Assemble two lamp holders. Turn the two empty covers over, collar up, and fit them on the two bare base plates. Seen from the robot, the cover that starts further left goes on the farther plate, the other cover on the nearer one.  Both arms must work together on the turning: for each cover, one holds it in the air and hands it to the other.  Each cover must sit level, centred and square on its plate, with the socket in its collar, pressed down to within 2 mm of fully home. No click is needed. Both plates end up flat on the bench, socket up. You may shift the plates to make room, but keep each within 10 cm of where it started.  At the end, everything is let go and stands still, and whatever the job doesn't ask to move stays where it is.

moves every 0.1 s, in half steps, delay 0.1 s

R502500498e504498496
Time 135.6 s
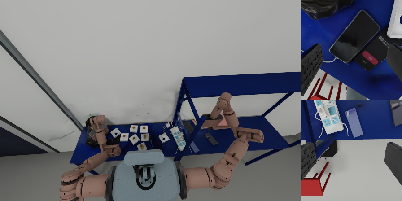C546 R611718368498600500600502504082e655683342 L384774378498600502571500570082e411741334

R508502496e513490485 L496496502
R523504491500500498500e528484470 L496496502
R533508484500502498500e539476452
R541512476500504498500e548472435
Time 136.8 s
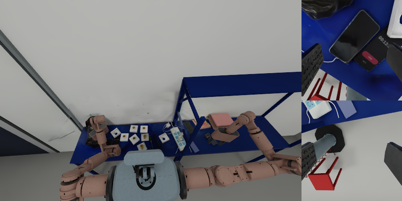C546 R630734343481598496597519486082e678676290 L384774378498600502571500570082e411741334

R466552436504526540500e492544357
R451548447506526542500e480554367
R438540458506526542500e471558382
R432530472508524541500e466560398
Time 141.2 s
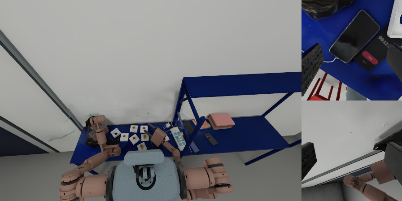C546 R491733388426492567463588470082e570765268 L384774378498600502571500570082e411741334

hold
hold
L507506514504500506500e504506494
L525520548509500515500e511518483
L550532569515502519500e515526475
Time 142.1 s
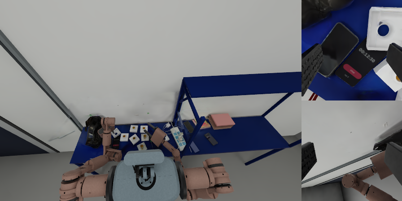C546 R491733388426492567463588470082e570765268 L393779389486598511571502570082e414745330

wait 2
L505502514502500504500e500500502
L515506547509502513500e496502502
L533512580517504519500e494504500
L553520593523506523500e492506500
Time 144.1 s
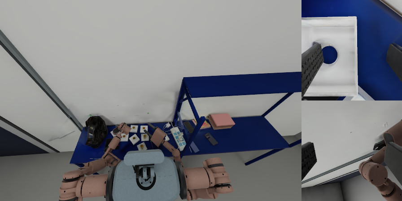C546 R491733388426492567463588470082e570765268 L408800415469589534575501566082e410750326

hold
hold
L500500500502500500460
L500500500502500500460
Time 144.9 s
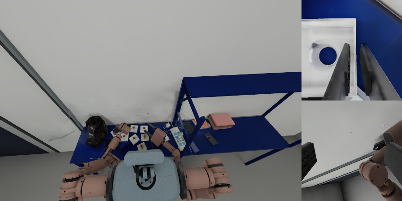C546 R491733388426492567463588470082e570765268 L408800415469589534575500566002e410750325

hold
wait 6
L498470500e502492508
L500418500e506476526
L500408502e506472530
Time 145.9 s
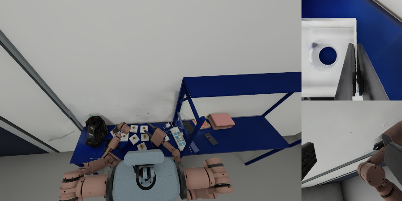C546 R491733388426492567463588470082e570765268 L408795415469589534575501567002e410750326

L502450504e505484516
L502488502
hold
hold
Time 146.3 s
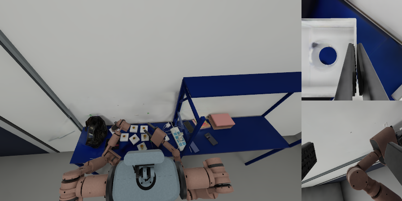C546 R491733388426492567463588470082e570765268 L408785416469588535575499567002e411746330

hold
L506498500500500498500e500498502
L520494503501496490500e500494506
L540488506503492478500e499490512
L562476510504490466500e499484516
L580464511504490458500e499478522
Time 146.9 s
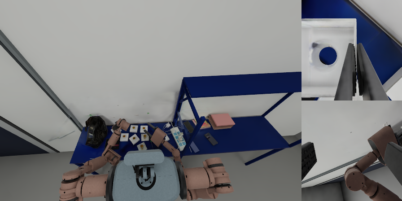C546 R491733388426492567463588470082e570765268 L416784416481592535570488570002e411744332

L594450509503488452500e498474526
L606434506501488448500e500468528
L614416501499490446500e500466530
L619402491495494446500e500464530
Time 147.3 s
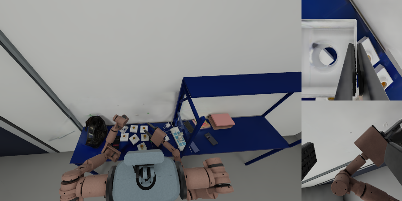C546 R491733388426492567463588470082e570765268 L438771417514593535553464577002e411739337

L617390481493496446500e498462530
L610382472493498450500e498464528
L598380462491502453500e498464526
L589382453490506457500e499466522
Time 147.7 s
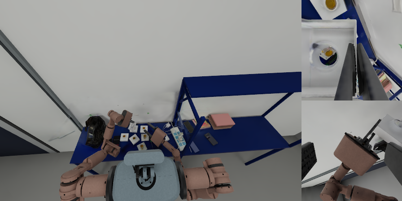C546 R491733388426492567463588470082e570765268 L462747410547583529534453581002e411731343

L575390448490508465500e501468520
L559404449492508471500e501470518
L543420454493508478500e499476514
L528442464495506484500e499482510
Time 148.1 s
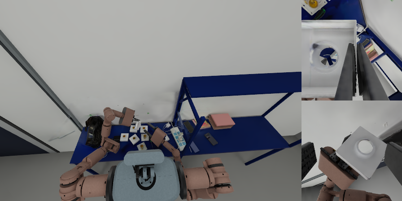C546 R491733388426492567463588470082e570765268 L475729401565573521527452583002e411726346

L515466479496504492500e500488506
L506486492e502494504
L502496498
hold
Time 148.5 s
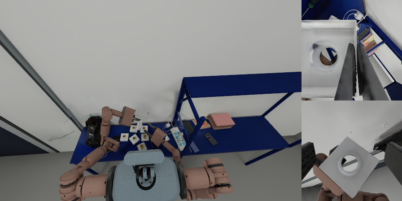C546 R491733388426492567463588470082e568765269 L478722397569570518527452583002e411724348

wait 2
R478490505e480494505
R433472508502502500500e437482508
R424460506e427476508
R458474500e460486504
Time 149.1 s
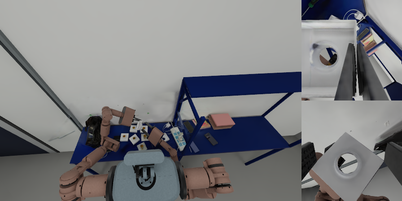C546 R480729388427491568463588471082e563763269 L478722397569570518527452583002e411724348

R490490501
hold
hold
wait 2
R500500500500500502460
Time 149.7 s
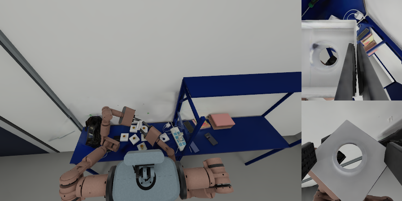C546 R479728388427491568462588471082e559762270 L478722397569570518527452583002e411724348

R500500500500500502460
R500500500500500500460
R500500500500500500460
R500500500500500500460
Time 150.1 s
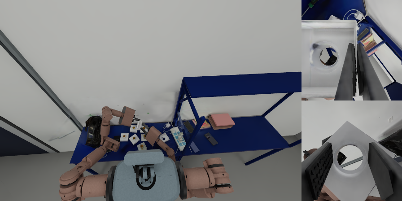C546 R479728389427491568462588471041e559762270 L478722397569570518527452583002e411724348

R500500500500500500460
R500500500500500500460
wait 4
L500500500500500500536
L500500500500500500536
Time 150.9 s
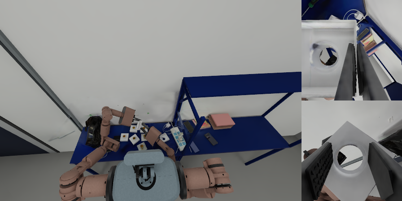C546 R479728389427491568462588471041e559762270 L478722397569570518527452584022e411724348

L500500502500500500515
hold
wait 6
L454490533508492504500e480492507
L362468592521478513500e443472519
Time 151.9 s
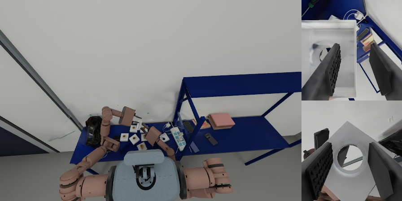C546 R479728389427491568462588471041e559762270 L475721399568570521526450583036e408722348

L342458599523474513500e435464520
L415474549512484507500e465480510
L479492511
hold
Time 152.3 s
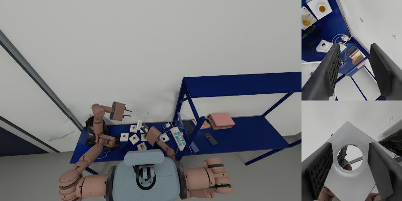C546 R479728389427491568462588471041e559762270 L454716412561571536519443580036e401719351

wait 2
R494502496502498496490e500500502
R481506487509494484490e498500506
R461514478520490469490e495500512
R448526469530486458490e495500516
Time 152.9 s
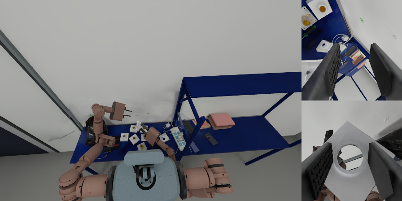C546 R475731386424495564474594476041e558762271 L454716412561571536519443580036e401719351

R440538460535480446490e493500520
R442554457540478436490e491500525
R452568457546476431490e492498528
R466584462546472425490e490498529
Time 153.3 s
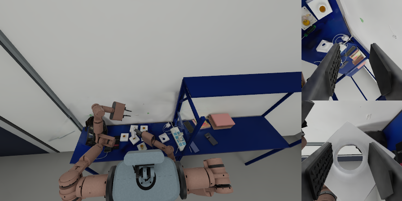C546 R463743377416516552523597507041e557762276 L454716412561571536519443580036e401719351

R484592471547472421490e488496533
R505594480545472420490e490496533
R527594488541472422490e490496531
R546586499534474426490e490496529
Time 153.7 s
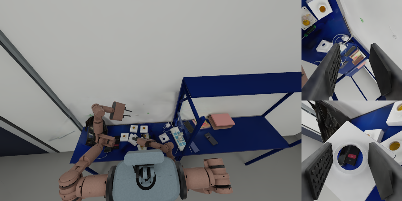C546 R464764372425549545566560546041e555761282 L454716412561571536519443580036e401719351

R560574505530476432490e490494529
R566560508524480437490e493494526
R566548510517484447490e493494524
R558532509515486457490e495496518
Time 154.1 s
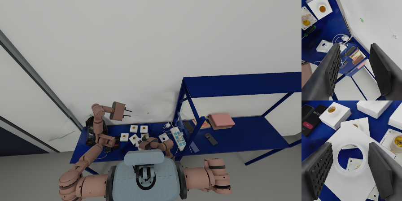C546 R476777372444570545575519563041e553760287 L454716412561571536519443580036e401719351

R546520507510490469490e495496514
R526510503505496482490e498498508
R508502502e498498504
hold
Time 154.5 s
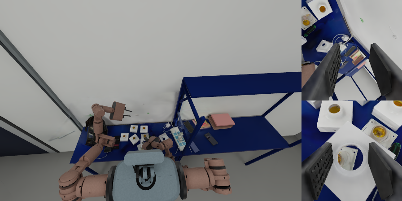C546 R484781373456577546573500569041e553760290 L454716412561571536519443580036e401719351

hold
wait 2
R497506514e501500512
R491518548500498500490e504496536
R487528585502496502490e505492560
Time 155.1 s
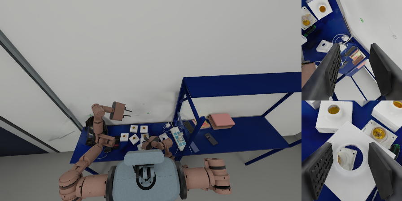C546 R483783377456577545572500570041e553759294 L454716412561571536519443580036e401719351

R490528606e508488573
R494522598500502502490e506486568
R496512568e505488546
R500504528e503496518
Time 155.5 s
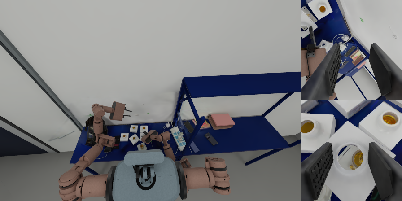C546 R481788396455577546572501570041e553757304 L454716412561571536519443580036e401719351

R500500506
hold
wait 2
R502504500e504504498
R504512500e506504496
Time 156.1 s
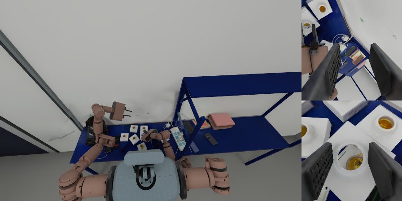C546 R481788397455576546572501570041e554757306 L454716412561571536519443580036e401719351

R504514500500500502490e506504494
R502508498e504502496
hold
hold
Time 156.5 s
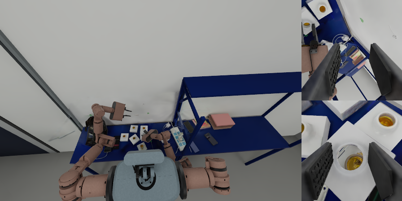C546 R482790396454576546572501570041e555758306 L454716412561571536519443580036e401719351

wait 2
R500506500e500500502
R500512500e502502498
R500516498e502502496
R500510498e500500498
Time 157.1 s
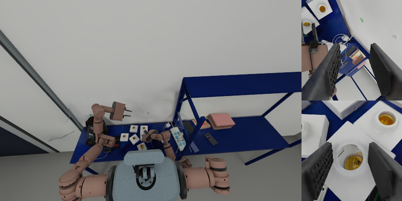C546 R482791397454576546572502569041e555758305 L454716412561571536519443580036e401719351

hold
hold
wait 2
R504502502e502500502
R512506503e508504502
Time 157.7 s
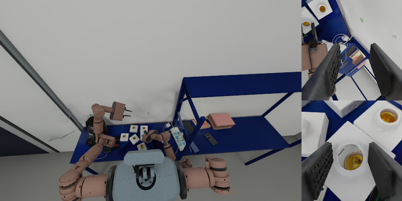C546 R482792397454576546572501570041e556758305 L454716412561571536519443580036e401719351

R514506503e510504501
R508504500e504502500
hold
hold
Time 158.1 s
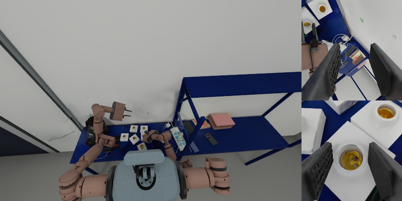C546 R483793397454576546572501570041e557759305 L454716412561571536519443580036e401719351

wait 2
R502504502e502500502
R500512502500498498490e502502498
R500514502e500502496
R500506500e502502496
hold
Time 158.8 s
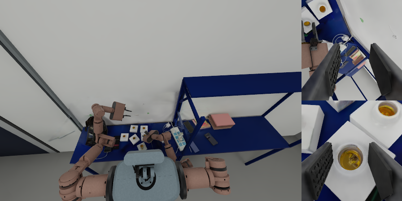C546 R484795397454576546571501570041e557759305 L454716412561571536519443580036e401719351

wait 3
R500508500e502502496
R500520500e504504494
R500520500e504504494
R500510498e502502496
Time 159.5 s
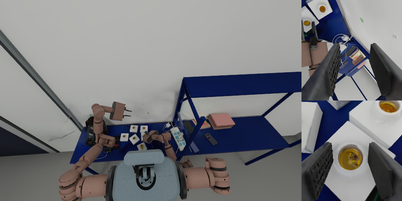C546 R483797397454576546571501570041e557759304 L454716412561571536519443580036e401719351

hold
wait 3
R500500500e498500500
R500496500e498500500
R500494500e500500502
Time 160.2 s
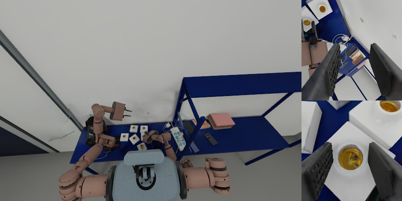C546 R483797397454576546571501570041e557759304 L454716412561571536519443580036e401719351

Re500500502
hold
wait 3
R500500500500502500530
R500500500500502500530
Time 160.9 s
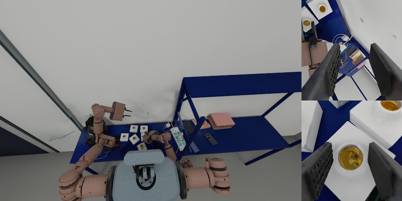C546 R484797397454576546572501570050e557759304 L454716412561571536519443580036e401719351

R500500500500500500519
hold
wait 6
R506492494e502502496
R523474477e507508486
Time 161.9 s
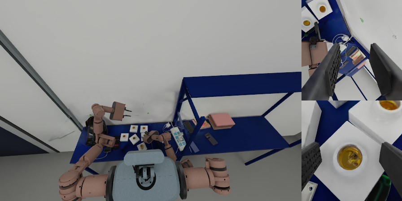C546 R484796397454576546572501570069e558760303 L454716412561571536519443580036e401719351

R540456460e513512475
R551450449e516514471
R549456449500502498500e516512473
R534472464e511508483
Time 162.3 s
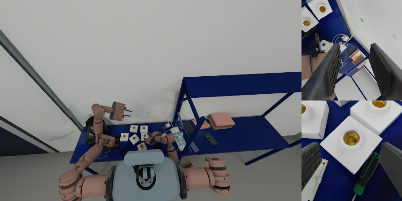C546 R492787388455576546572501570069e559761299 L454716412561571536519443580036e401719351

R515490485e504504492
R504500496
hold
hold
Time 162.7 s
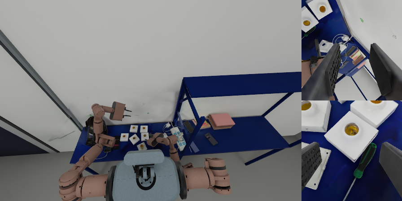C546 R495785385455577546572500569069e561762296 L454716412561571536519443580036e401719351

hold
R478494467494496504500e498500496
R423480379481482515500e497504482
R381466277467468524500e498506464
R386458217459458522500e497508456
R424458225461458514500e496506460
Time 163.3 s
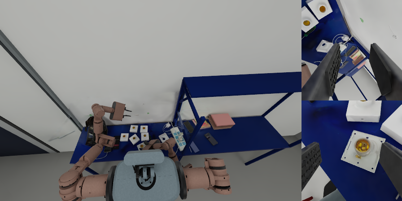C546 R478780352441577524560522577069e560763293 L454716412561571536519443580036e401719351

R465470312474470506500e498502474
R490488423492486504500e501502488
R499498486
hold
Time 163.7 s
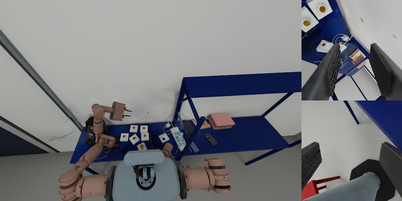C546 R471775320434575501544537582069e560764287 L454716412561571536519443580036e401719351

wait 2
L502502500e500500500
L508506504502504502500e502502498
L516512507506508504500e502506498
L525518511510512505500e504510496
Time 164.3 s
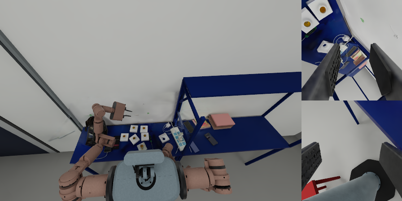C546 R471775320434575501544537582069e560764287 L456717413560571536523442578036e402719351

L533526514514516507500e506514494
L539534516515518511500e508516492
L545540517517522511500e508516492
L551544517521526513500e509520490
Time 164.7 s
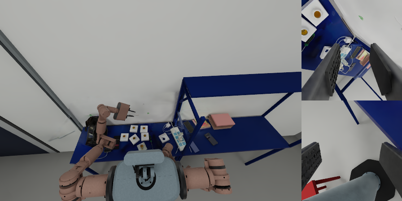C546 R471775320434575501544537582069e560764287 L464723416560571536538435566036e403722349

L555550515523528515500e511522489
L561556514525530515500e513524487
L565560514527532516500e513526485
L568566510529534518500e513526485
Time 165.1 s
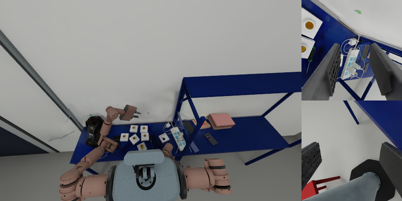C546 R471775320434575501544537582069e560764287 L476734420560571536559430540036e405726347

L570568506531536518500e515528483
L572570502533538518500e515528483
L574572496535538518500e515528481
L575574490535540520500e515528481
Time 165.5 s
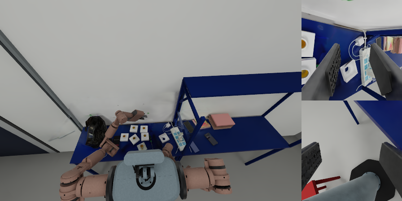C546 R471775320434575501544537582069e560764287 L492748421561570538575434502036e409731344

L575574486535540520500e517526481
L573570482537540518500e515526479
L574568474537542518500e515526479
L572566470535540516500e517524479
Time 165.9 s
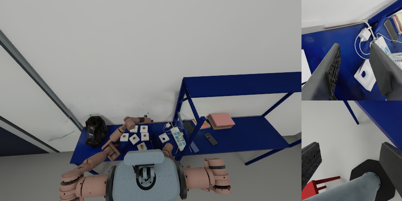C546 R471775320434575501544537582069e560764287 L507763418562568538578452460036e412736340

L570560466535538514500e515522479
L566556464533538514500e515520481
L560552461531536514500e515518483
L556546461529532512500e513516483
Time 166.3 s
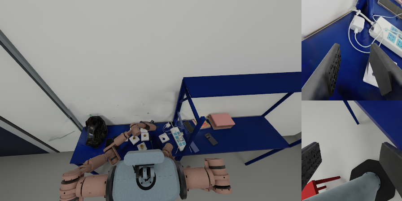C546 R471775320434575501544537582069e560764287 L521774411566565537565475429036e415740336

L552540461527530510500e511516483
L546534465526526507500e511514485
L538528468522522507500e509512486
L530522472516518505500e509508490
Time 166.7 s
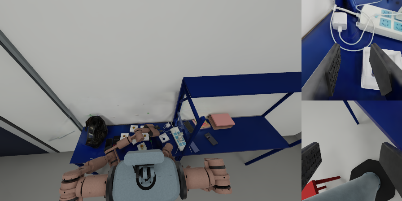C546 R471775320434575501544537582069e560764287 L531782404569563536550495414036e417743333

L523514479510512503500e504506492
L513508489506506502500e504504496
L504504496e500502498
hold
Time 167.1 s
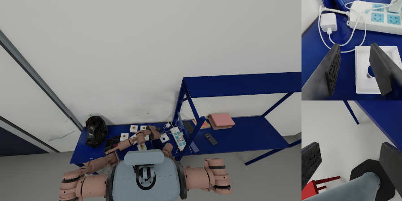C546 R471775320434575501544537582069e560764287 L534783401570562536545500411036e418744332

hold
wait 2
L504516500e502502496
L512556503502502500500e511508489
L514584501e517510483
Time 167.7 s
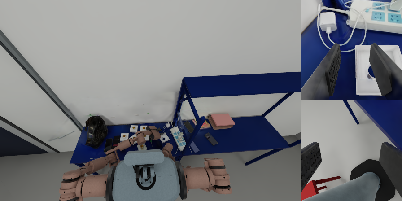C546 R471775320434575501544537582069e560764287 L535788402570562536545501411036e419744331

L510572499e515508487
L504532498e506504494
L500506498
hold
